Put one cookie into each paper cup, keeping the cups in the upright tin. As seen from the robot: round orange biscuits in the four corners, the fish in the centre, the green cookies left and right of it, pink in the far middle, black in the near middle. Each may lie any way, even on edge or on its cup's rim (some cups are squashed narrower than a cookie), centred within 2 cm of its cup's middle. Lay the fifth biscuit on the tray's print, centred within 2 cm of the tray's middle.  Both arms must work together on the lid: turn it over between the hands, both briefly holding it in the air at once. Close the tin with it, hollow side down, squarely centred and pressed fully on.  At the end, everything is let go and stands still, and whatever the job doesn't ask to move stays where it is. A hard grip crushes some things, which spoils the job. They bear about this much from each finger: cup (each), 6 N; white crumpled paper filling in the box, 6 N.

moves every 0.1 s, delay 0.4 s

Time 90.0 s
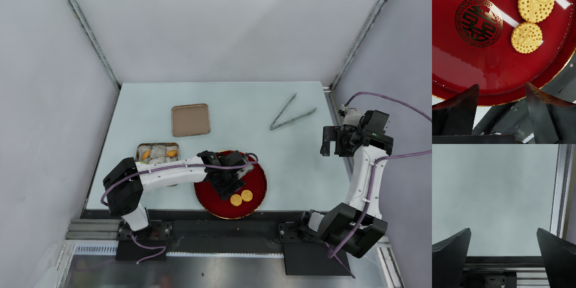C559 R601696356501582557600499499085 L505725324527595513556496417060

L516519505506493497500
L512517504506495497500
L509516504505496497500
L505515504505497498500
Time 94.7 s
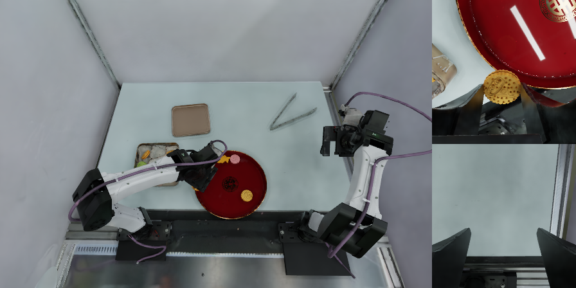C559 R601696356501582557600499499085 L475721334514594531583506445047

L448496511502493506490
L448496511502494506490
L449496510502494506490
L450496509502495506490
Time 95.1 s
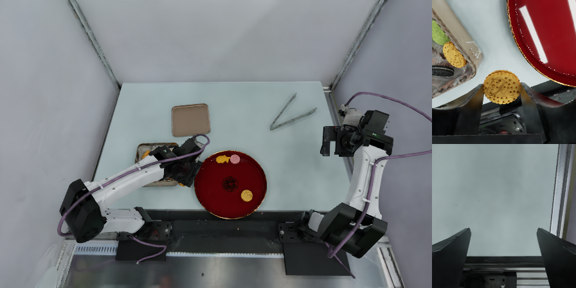C559 R601696356501582557600499499085 L459719339507594534589509456047

L451496509501496506490
L452496509501496505490
L453497509500497504490
L454499508500498503490
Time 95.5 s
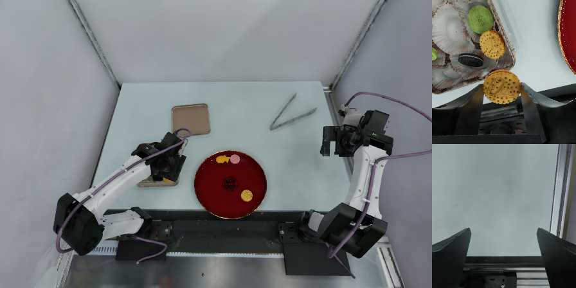C559 R601696356501582557600499499085 L444718343500593537593514466047

L457500509500500503490
L466511508501501502490
L476519509502503501490
L484525509502504500490
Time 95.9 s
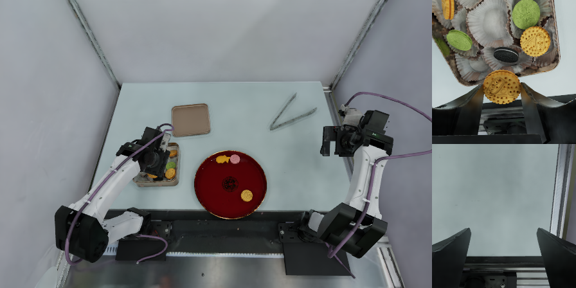C559 R601696356501582557600499499085 L430717346493593537595518475047

L487521511503503500490
L492513513504503500490
L496511513504502499490
L499511511504502499490
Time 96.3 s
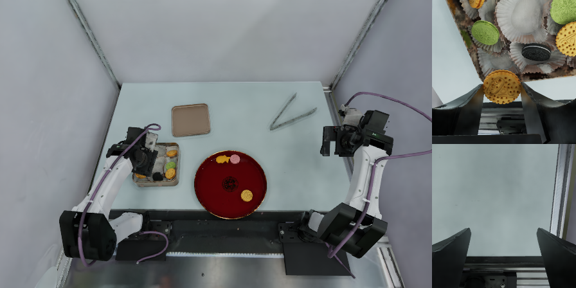C559 R601696356501582557600499499085 L420722346489593534595519477047

L500512508503501499490
L500512506503501499490
L500510507503501499490
L500509507503501499490
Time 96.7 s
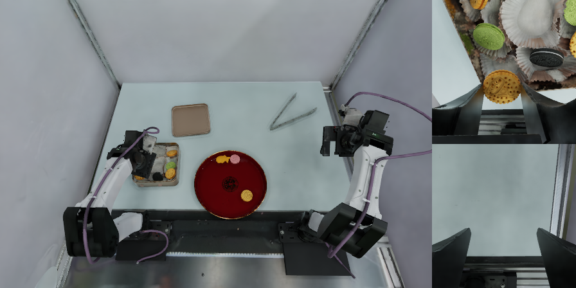C559 R601696356501582557600499499085 L418726348489593536595520476047

L500509507
L500507506
L500505506
L500502506
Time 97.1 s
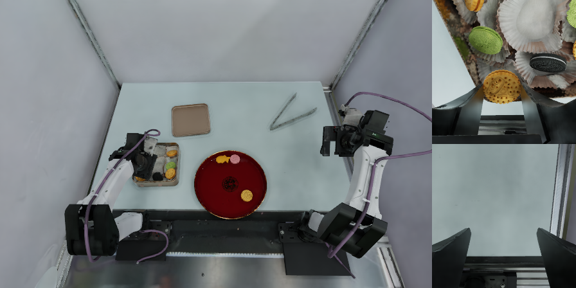C559 R601696356501582557600499499085 L418730348489593536595520476047

L500501505
L500502504
L500502504
L500501503
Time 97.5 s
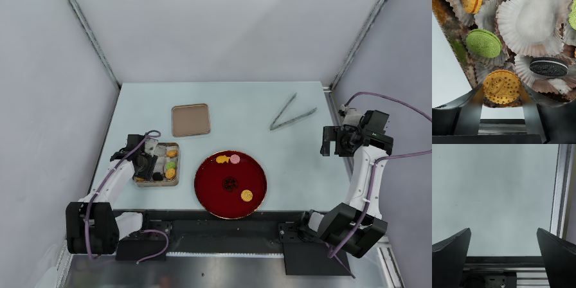C559 R601696356501582557600499499085 L418731348489592537595521476047

L500501503
L500500501
hold
hold
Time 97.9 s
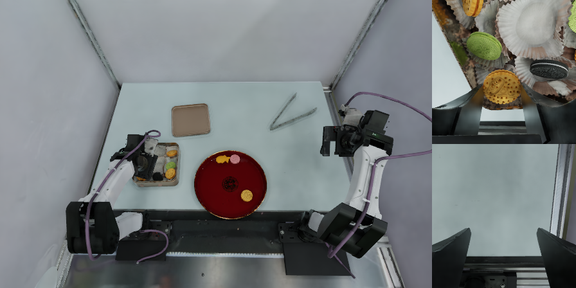C559 R601696356501582557600499499085 L418732349490592538595520475047

hold
L500499500500500500514
L500498500500500500509
L505477501500501500507
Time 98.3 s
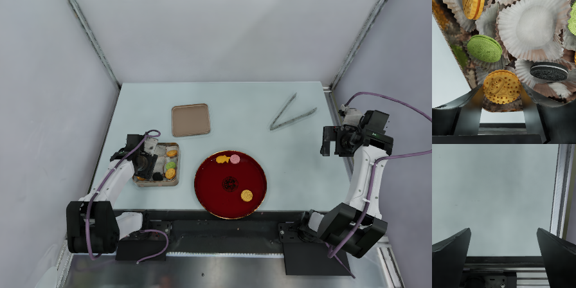C559 R601696356501582557600499499085 L418732349491592538595520475047

L510456502499502500500
L525454505499505499500
L537461508500506498500
L543480501497506498500
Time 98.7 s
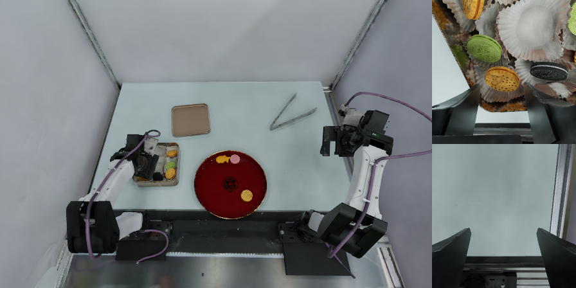C559 R601696356501582557600499499085 L418732349491592538595520475056

L543495497495505499500
L543499502496504499500
L543499506498504499500
L543498510499504499500
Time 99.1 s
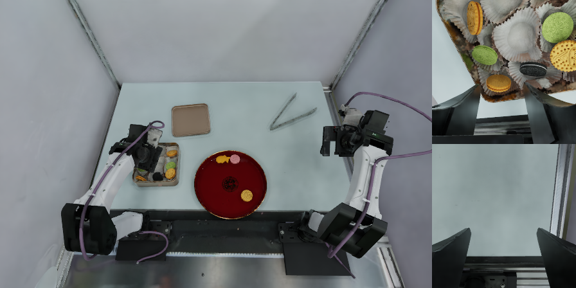C559 R601696356501582557600499499085 L428720353497592540592518466056

L544497513500505499500
L545497515501506498500
L547497516502507497500
L548497517502507496500
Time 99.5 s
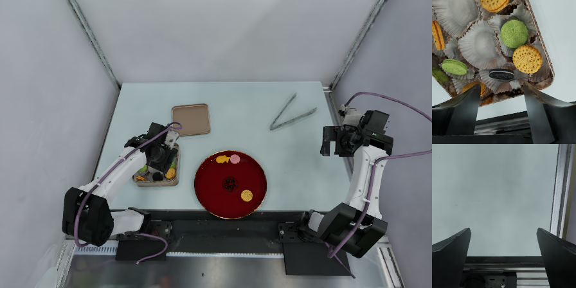C559 R601696356501582557600499499085 L442722352502594534589514456056

L550497516502508496500
L552497516502509495500
L554497515501510495500
L554497514501510494500
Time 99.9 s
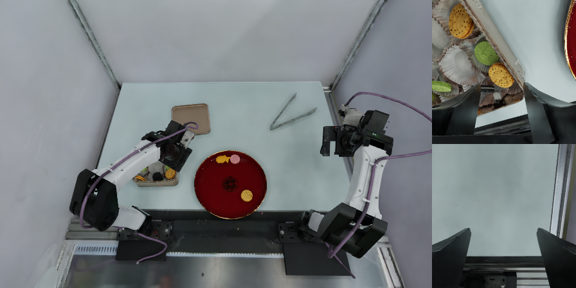C559 R601696356501582557600499499085 L456724356506595531583512446056

L555497514500511494500
L555498513500511494500
L555498512500512495500
L555498511500512495500
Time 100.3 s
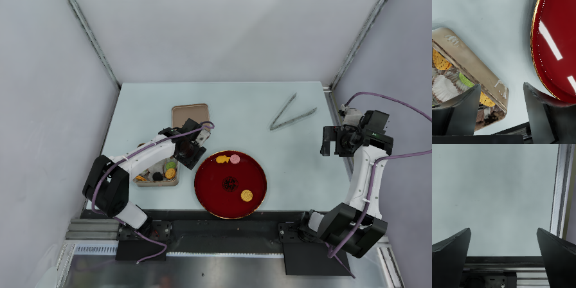C559 R601696356501582557600499499085 L470726359512595529577510436056

L554498510500512495500
L554498510500512495500
L554499510499512496500
L553499509499512496500
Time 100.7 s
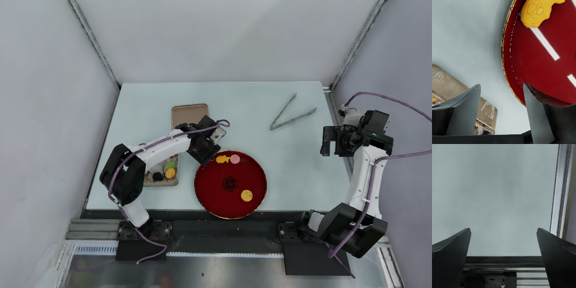C559 R601696356501582557600499499085 L485727363518595526570506429056

L549499506499511497500
L536498500498509498500
L528501498498507499500
L523502497498506499500
